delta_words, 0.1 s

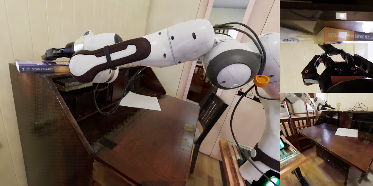R -374 101 630, -89 28 37, -39 -4 -92, 55. Camera 417, 5 33 94, 99 -15 0

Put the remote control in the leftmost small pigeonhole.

R right 9 down 2 away 12 ccw 5 close 40
